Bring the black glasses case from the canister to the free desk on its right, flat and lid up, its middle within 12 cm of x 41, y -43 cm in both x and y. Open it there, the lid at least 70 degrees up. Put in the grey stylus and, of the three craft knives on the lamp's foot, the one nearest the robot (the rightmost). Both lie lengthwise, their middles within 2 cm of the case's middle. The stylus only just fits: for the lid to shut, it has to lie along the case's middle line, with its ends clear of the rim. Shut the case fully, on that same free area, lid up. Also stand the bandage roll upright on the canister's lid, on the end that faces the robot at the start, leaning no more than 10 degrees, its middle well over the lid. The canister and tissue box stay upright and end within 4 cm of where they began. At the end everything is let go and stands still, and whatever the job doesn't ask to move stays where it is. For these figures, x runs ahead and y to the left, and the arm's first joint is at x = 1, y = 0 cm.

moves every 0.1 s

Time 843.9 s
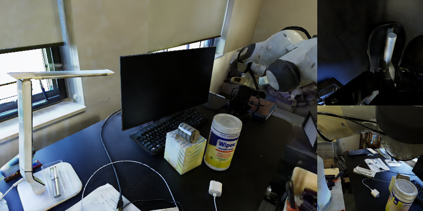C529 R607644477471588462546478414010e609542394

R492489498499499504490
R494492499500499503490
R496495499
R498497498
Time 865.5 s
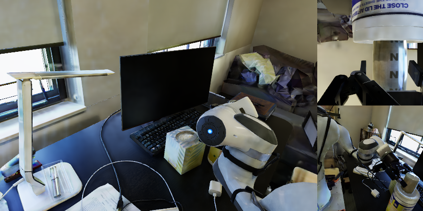C529 R576595413550530581415500553072e572554250

R499502500500500500511
hold
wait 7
R496496494
R493493488
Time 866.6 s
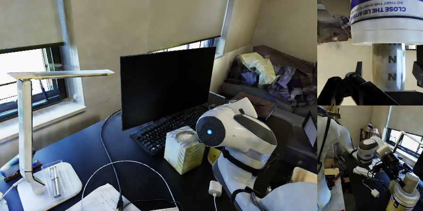C529 R575596413550531581415500552079e573554249

R485485475
R480477462
R476472456e546490471
R476471454e546487474
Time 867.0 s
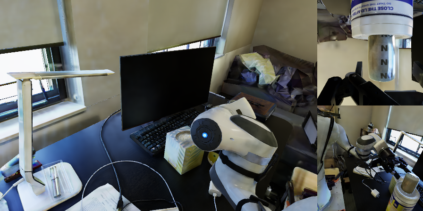C529 R568592405549530582414500551079e581553244

R483477463
R490484472
R498491484498503500500
R502495491498503500500e504488499
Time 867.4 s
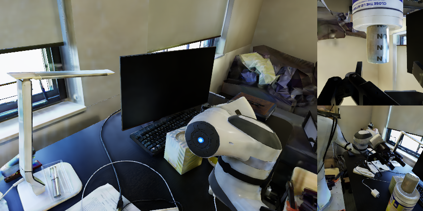C529 R564587397548529583414500550079e589552239

R504497495498503500500
R504499495498503500500
R504500495498503501500
R504500495498503501500
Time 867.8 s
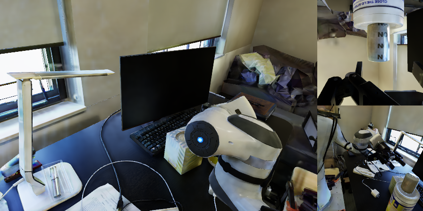C529 R564586397549529582414500551079e589551239

R503500495498503501500
R501501496
R500501497
R499501498
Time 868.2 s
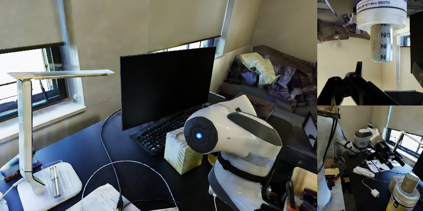C529 R565586396550531581415500553079e589549240

hold
hold
hold
hold
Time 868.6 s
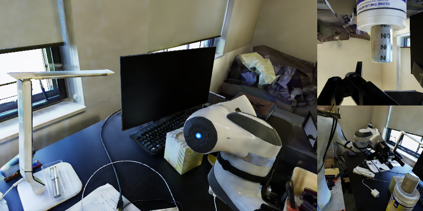C529 R565587396550531581415500553079e589548240

hold
hold
hold
hold
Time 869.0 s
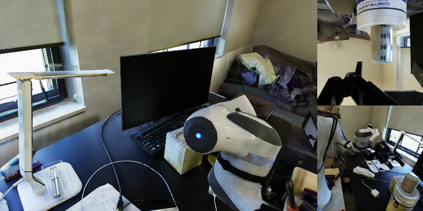C529 R565587396550531581415500553079e589548240

hold
hold
hold
hold
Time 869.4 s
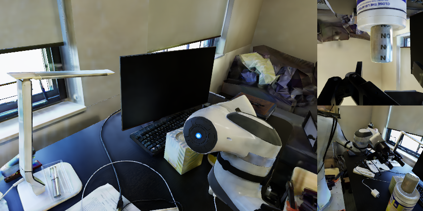C529 R565587396550531581415500553079e589548240

done
